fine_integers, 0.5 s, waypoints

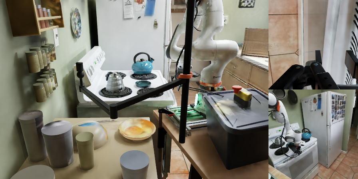R 426 -9 -16, 7 24 -97, 24 94 25, 40. Camera -999 714 559, 90 -24 -35, -26 -97 0
42565,-942,-1588,3867,30567,3856,3973

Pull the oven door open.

43855,326,-7709,3864,30544,4028,3959
